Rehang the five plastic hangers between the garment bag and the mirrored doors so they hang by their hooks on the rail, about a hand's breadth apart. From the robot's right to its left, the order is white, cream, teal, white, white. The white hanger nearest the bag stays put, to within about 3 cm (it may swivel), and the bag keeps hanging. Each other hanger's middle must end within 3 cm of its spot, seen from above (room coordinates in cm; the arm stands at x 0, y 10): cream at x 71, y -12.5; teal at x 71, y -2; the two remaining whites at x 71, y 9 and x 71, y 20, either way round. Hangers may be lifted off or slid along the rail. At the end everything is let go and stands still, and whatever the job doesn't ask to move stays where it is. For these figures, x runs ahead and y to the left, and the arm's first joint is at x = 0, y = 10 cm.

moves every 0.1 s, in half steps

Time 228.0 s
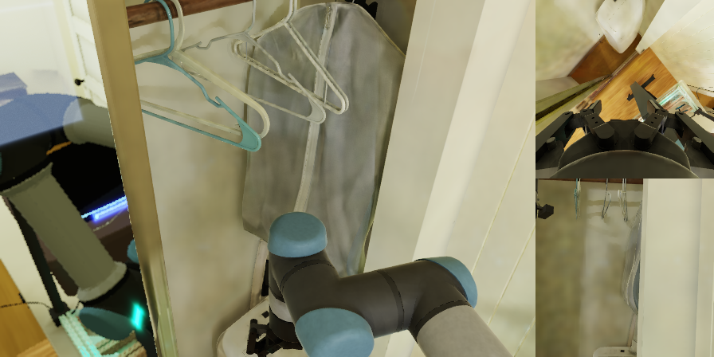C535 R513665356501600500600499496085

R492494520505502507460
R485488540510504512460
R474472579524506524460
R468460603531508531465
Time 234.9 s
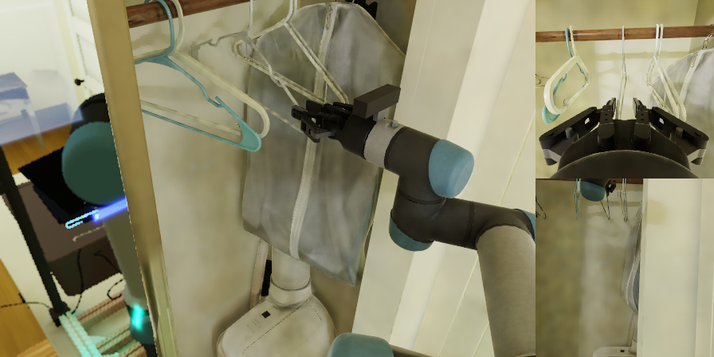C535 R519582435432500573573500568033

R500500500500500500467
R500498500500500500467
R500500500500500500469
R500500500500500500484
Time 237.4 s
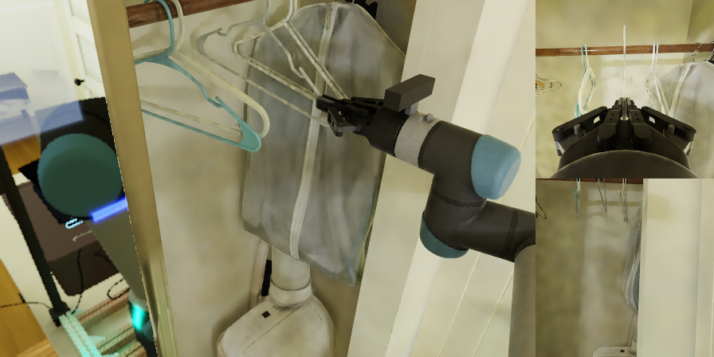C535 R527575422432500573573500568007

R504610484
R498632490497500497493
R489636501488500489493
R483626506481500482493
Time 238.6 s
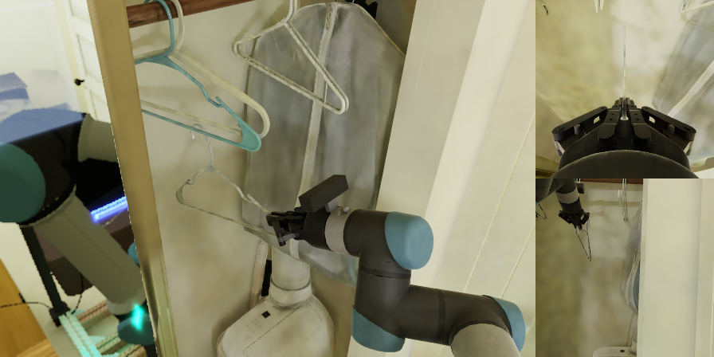C535 R503629409436540565571500571007

R383504399499494499493
R383504399499494501493
R386498402500494503493
R389492402503494506493
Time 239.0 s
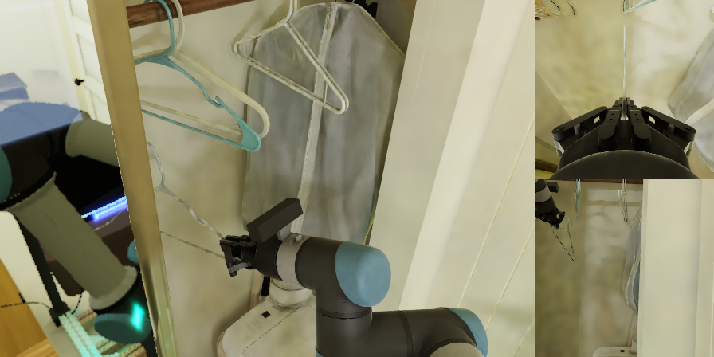C535 R482629391433540563568500573007

R411468416510496512493
R430450428516496518493
R464414451527498530493
R480394463534498539493
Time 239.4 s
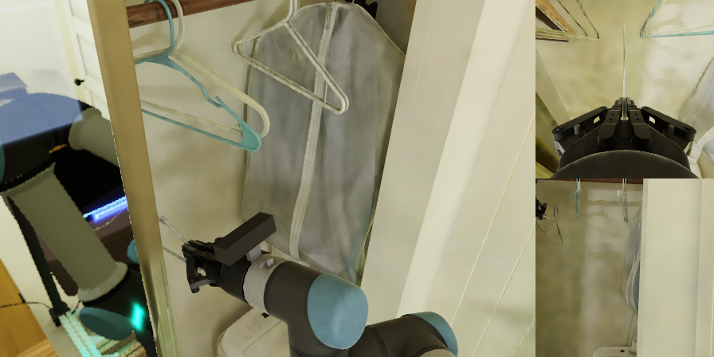C535 R471617379427522565567499575007

R500370479539500546493
R506364484538498545493
R504360496526500531493
R497362503515500519493
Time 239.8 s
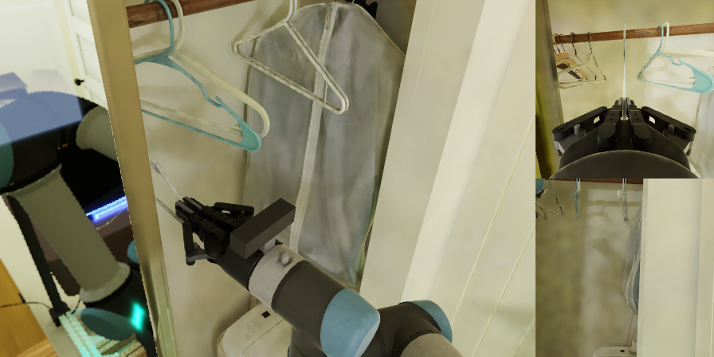C535 R472595376425491566566500575007

R482384516503500506493
R476410524
R458452537494500495493
R451474545491500489493
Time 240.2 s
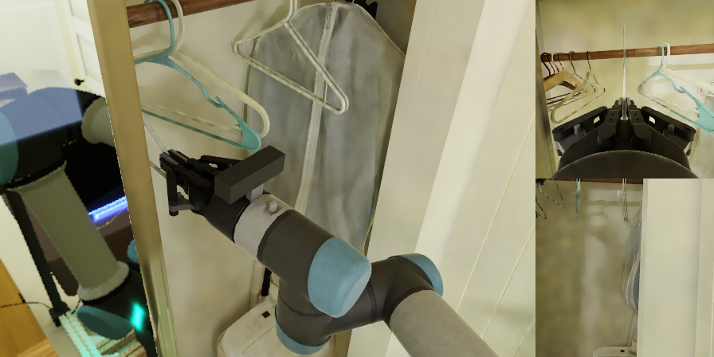C535 R467577381426490566566500575007

R461516534488500486493
R481540518490500488493
R497552503491500492493
R501542499494500495493
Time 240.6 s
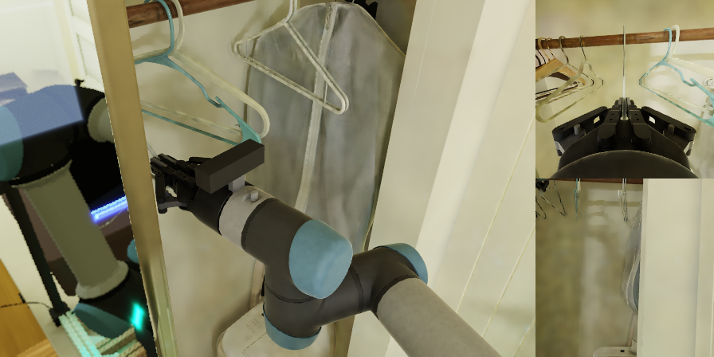C535 R463582384425499566566500575007

R503524497
R501512499
hold
hold
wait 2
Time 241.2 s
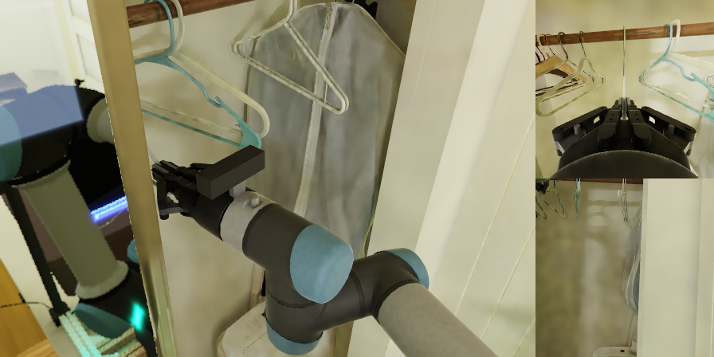C535 R463584384425500566566500575007

R500502500500500500523
R500502500500500500523
R516502485500500500523
R530502473500500500511
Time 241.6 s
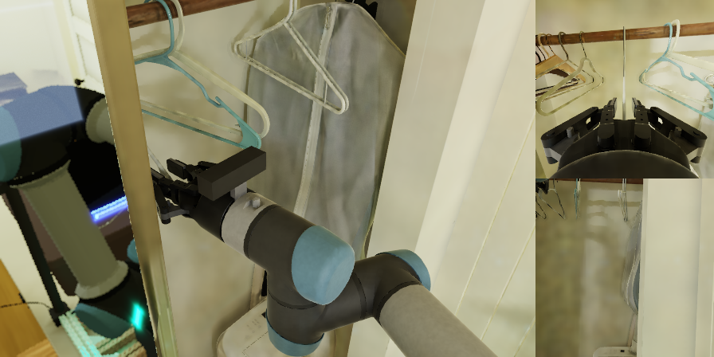C535 R465584383425500566566500575030

R556498459
R567496459
R580490484500496500500
R578484512
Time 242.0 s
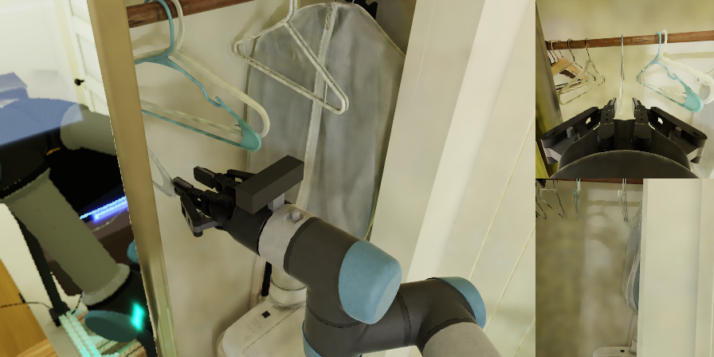C535 R477583378424500566566500576030

R586474554500492500500
R594468572500490500500
R602462587500488500500
R602462587500488500500
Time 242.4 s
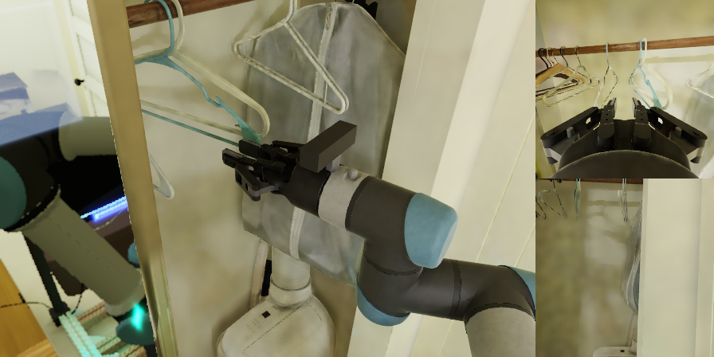C535 R493577390420500561561500580030

R596464585500490500500
R592466581500490500500
R569476560500492500500
R553482546
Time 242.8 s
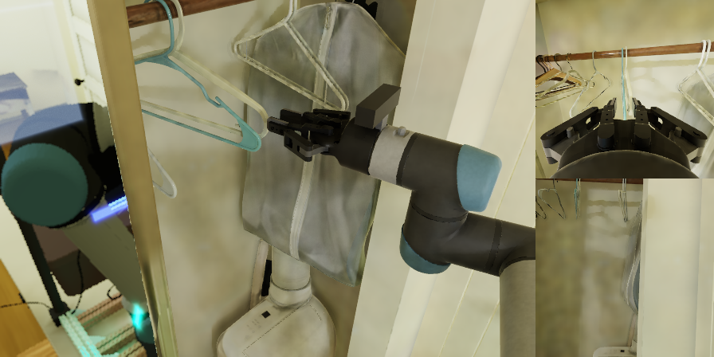C535 R508572403417500556556500583030

R524492522
R512496511
hold
hold
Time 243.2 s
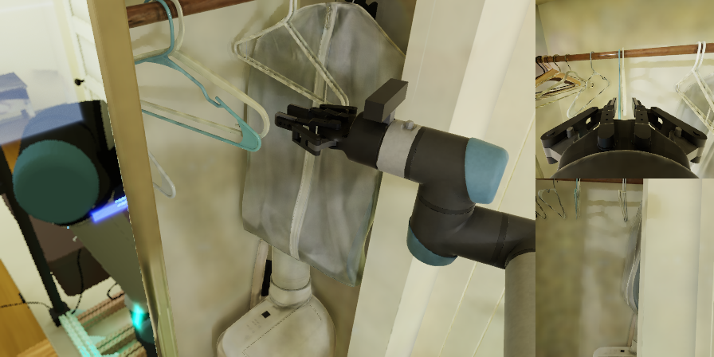C535 R510571404417500556556500583030

hold
hold
hold
hold
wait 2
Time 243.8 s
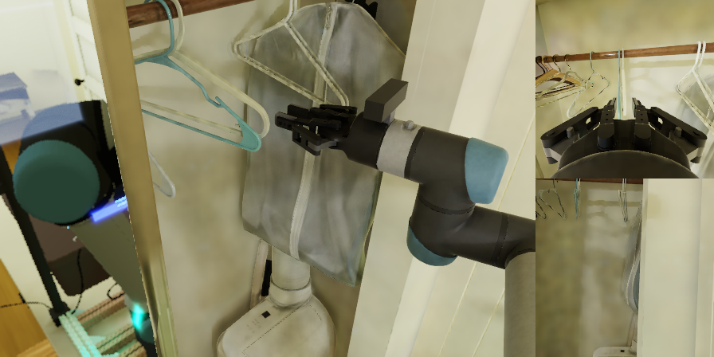C535 R510571405417500556556500583030

hold
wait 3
R485504511500496500500
R469508523500492500500
R460508529500492500500
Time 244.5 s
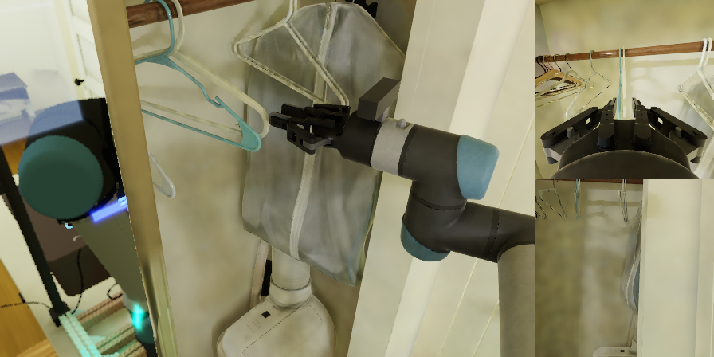C535 R508572406416500554554500584030

R463504526
R464500521
R463500523
R464500521
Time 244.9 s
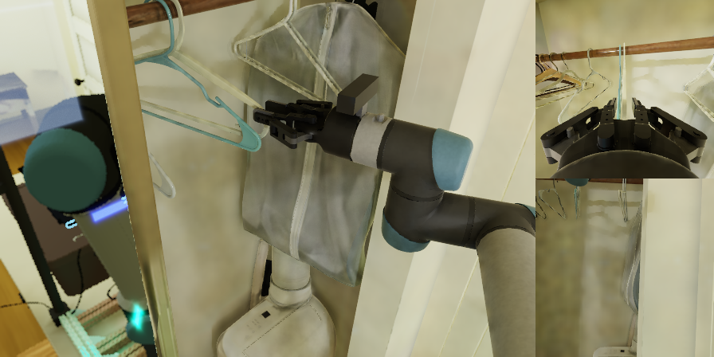C535 R501572411415500552552500585030

R466500520
R478500512
R489500506
hold
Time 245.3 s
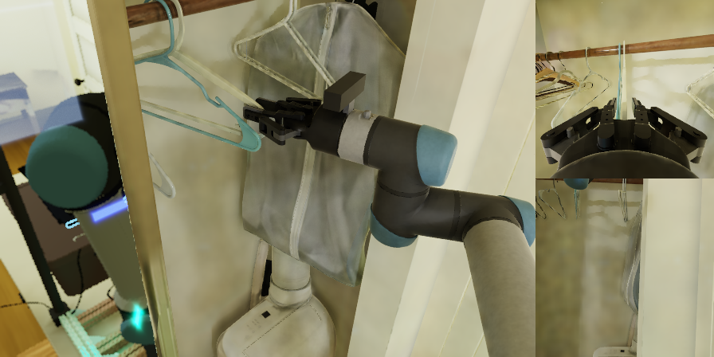C535 R497572413415500552552500585030

hold
hold
R500500500500500500470
R500500500500500500470
R500500500500500500472
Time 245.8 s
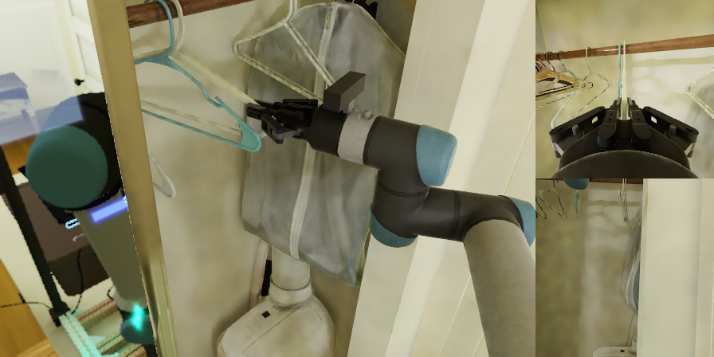C535 R497572413415500552552500585012

R500500500500500500488
R500496500500500500491
R500492500500500500491
R500488500500500500491
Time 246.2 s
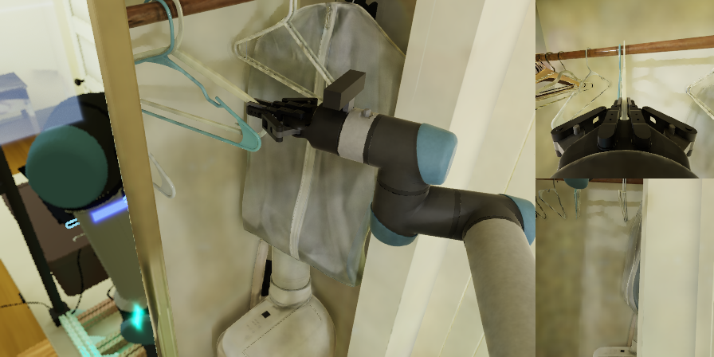C535 R497572413415500552552500585009

R500484500
R500488500
R500494500
hold
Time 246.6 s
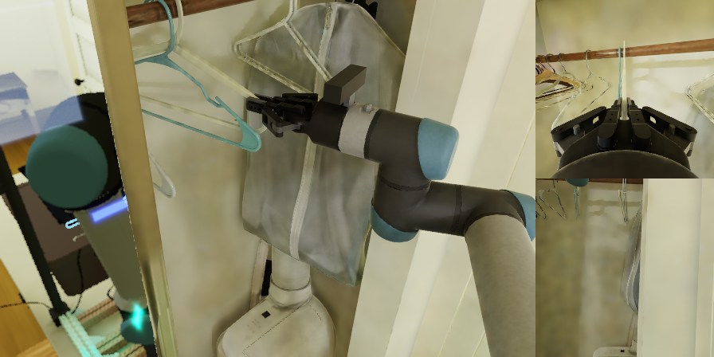C535 R497570413415500552552500585009

hold
R515500511500506500491
R528498523500512500491
R553498546500524500491
R568496559500532500491
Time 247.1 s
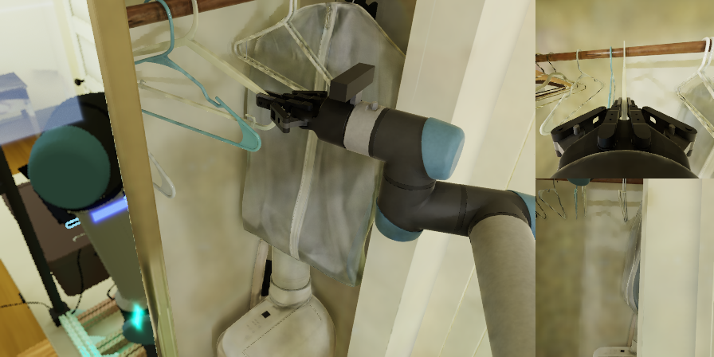C535 R501570417418500558558500582009

R580494567500538500491
R581494566500538500491
R568500553500530500491
R554504544500524500491
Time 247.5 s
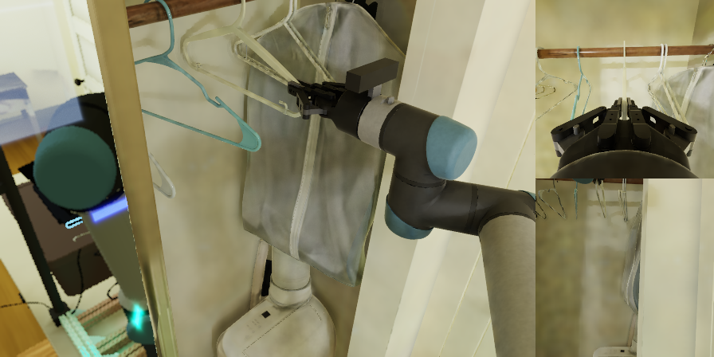C535 R516569430434500576576500566009

R531512525500512500491
R518518513500508500491
R506514503
R503508503
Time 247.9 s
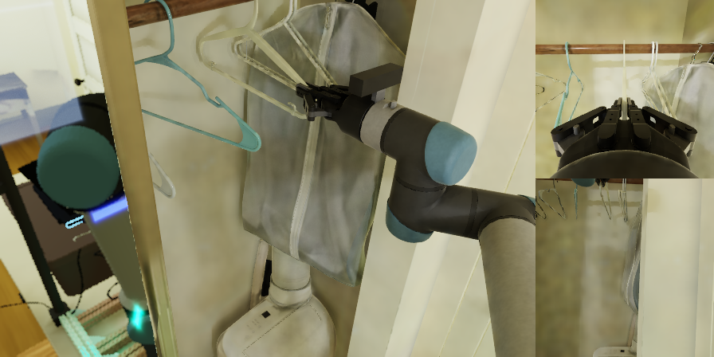C535 R519572432438500579579500562009

hold
hold
hold
R500500500500500500521
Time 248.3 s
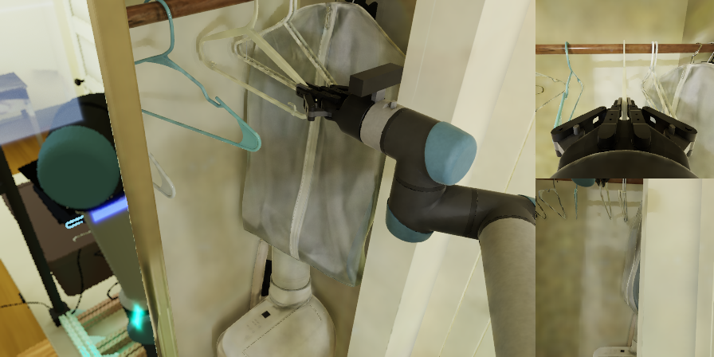C535 R519572432438500579579500562009

R500500500500500500521
R515500481500500500521
R529500462500500500510
R538504437500496500500
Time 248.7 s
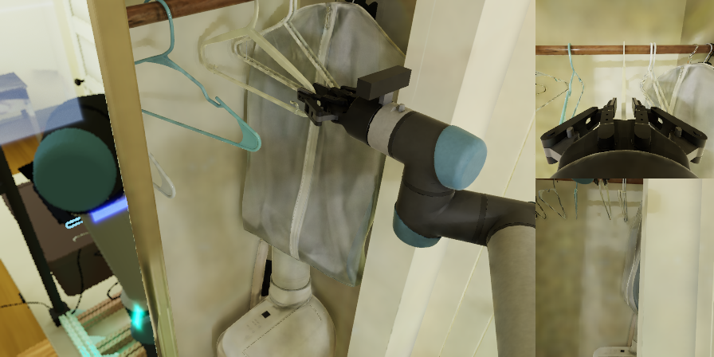C535 R521572429438500579579500562030

R533508425500490500500
R499520418500476500500
R467528421500466500500
R424540423500454500500
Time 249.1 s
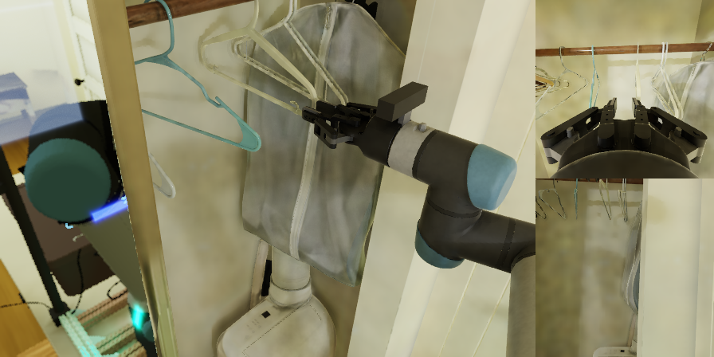C535 R521575415427500568568500573030

R409544422500448500500
R415536447500458500500
R437524475497474500500
R467512497497490500500
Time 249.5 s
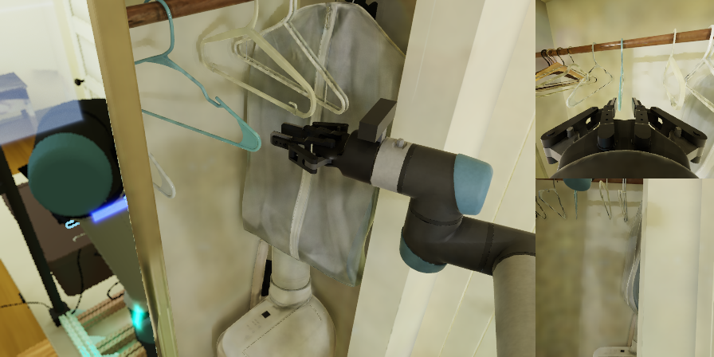C535 R507581406413500550550500587030

R486506498
hold
hold
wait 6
R479498502500504500500
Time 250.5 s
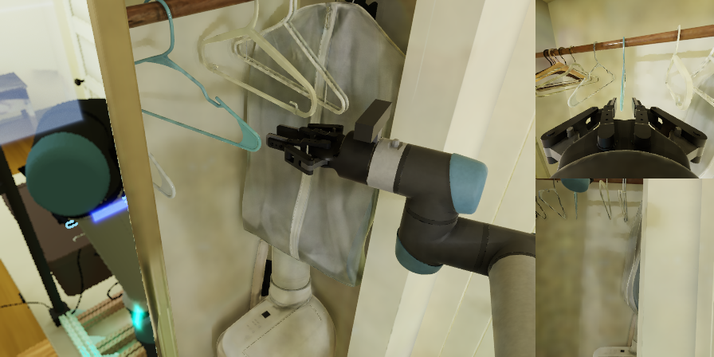C535 R506581406413500549549500587030

R461498505
R443498515
R445498525
R449498529
